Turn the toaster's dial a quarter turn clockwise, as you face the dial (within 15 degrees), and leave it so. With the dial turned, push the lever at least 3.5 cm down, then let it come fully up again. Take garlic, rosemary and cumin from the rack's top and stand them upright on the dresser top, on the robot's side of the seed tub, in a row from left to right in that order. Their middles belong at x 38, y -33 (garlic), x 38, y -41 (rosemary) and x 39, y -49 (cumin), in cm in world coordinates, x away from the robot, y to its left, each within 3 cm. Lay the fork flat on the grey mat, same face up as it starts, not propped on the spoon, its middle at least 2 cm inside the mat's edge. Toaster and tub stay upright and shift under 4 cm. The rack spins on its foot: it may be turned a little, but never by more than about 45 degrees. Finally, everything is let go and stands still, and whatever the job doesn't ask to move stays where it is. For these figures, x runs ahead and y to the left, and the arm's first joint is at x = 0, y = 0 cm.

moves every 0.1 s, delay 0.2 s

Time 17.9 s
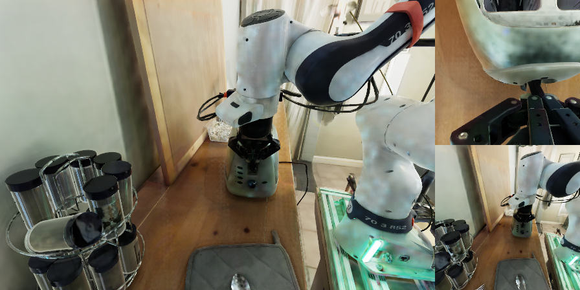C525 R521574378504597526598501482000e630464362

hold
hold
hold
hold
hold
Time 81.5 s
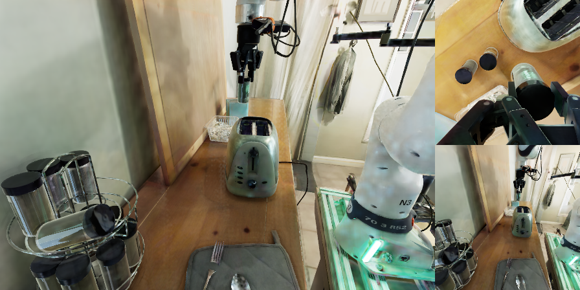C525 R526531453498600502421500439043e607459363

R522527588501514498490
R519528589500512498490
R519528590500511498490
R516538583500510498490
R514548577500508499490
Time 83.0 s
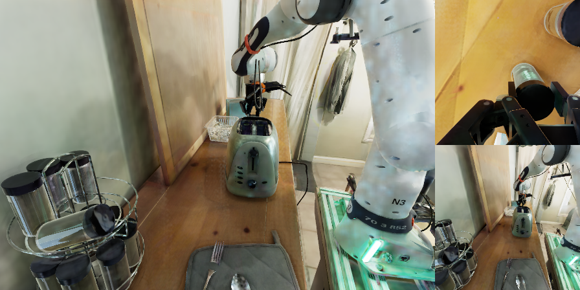C525 R541584504504600503408505461043e569473395

R497500498500500502523
R497500498500500502523
R497500498500500502523
R497499498500500502516
R498497498500500502508
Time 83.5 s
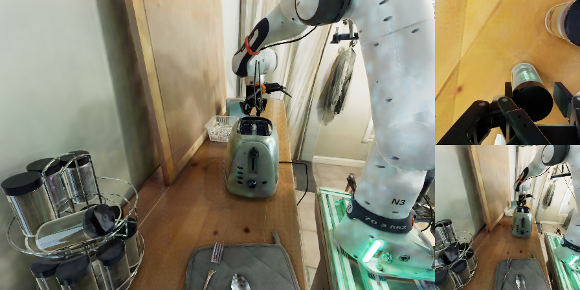C525 R541585504503600503408504461054e569474395

R498496499
R499496499
R500496498
R500496498
R500496498
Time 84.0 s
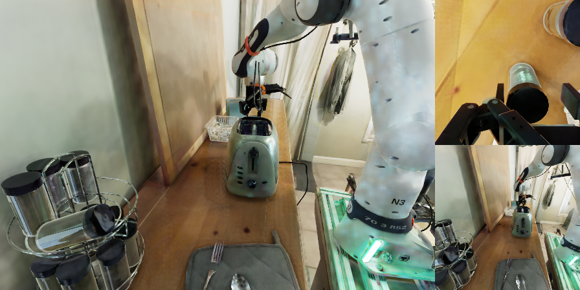C525 R541585504501600503408502461066e569474395

R500498498
R500499498
R501500498
R501501498
hold
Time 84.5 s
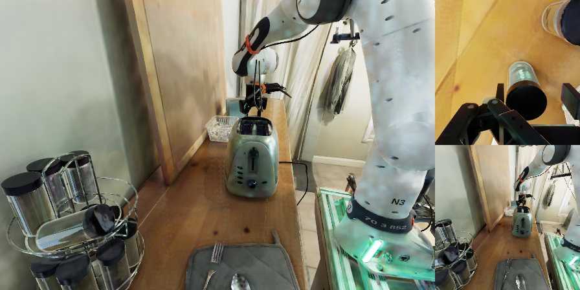C525 R540584504501600503408502461066e570473395

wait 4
R500488500
R500477500
R500461500
R501449500
R503447501
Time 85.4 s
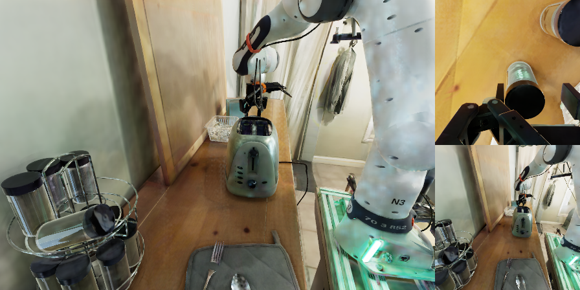C525 R540582504500600503408501461066e571472394

R505451502500501497500
R506465502500502496500
R506477502500503495500
R505489502500503495500
R505496503500503495500
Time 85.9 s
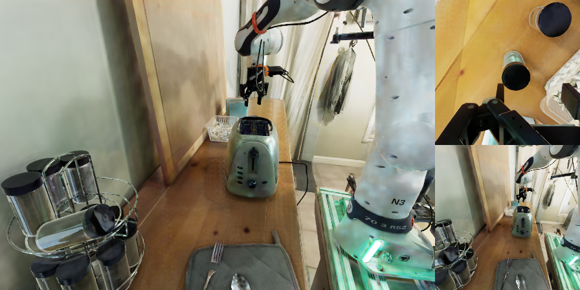C525 R539565503497600503409498459066e576469390

R504498503500503495500
R504499503500503495500
R504499503500503495500
R504499503500503495500
R503499504500502496500
R501499504500502497500
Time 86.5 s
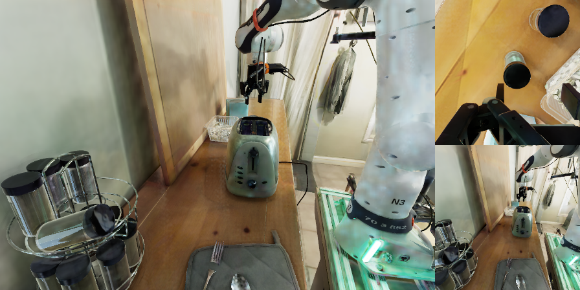C525 R540563503498600503408500460066e576468390

R500501504
R500502503
R500502502
hold
hold
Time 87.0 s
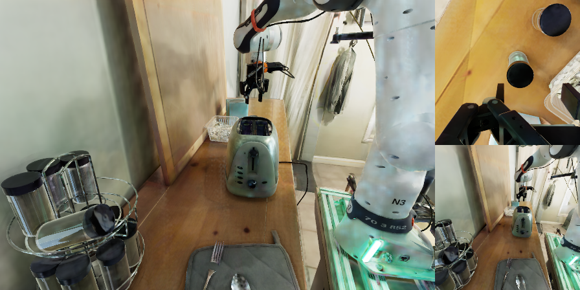C525 R540563504501600503408502462066e575469390

hold
hold
hold
hold
hold
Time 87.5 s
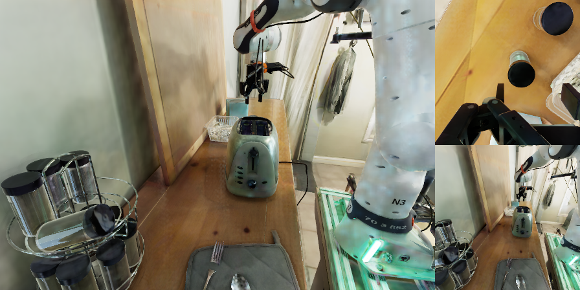C525 R540563504502600503408503462066e575469390

hold
hold
hold
hold
hold
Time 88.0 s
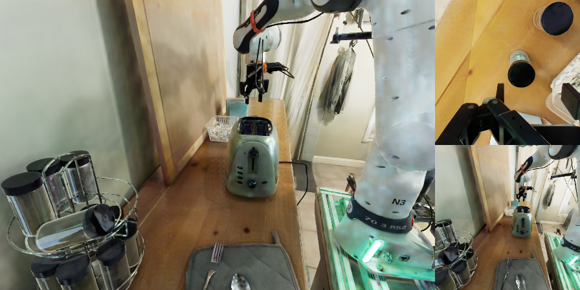C525 R540563504502600503408503462066e575469390

hold
hold
hold
hold
hold
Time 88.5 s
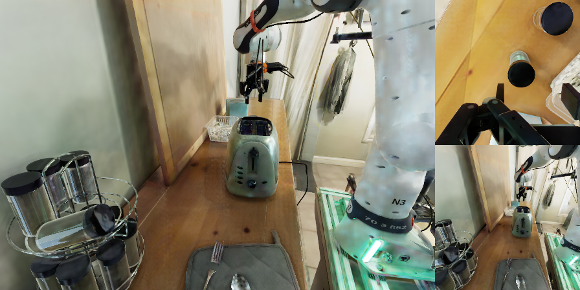C525 R540563504502600503408503462066e575469390

done
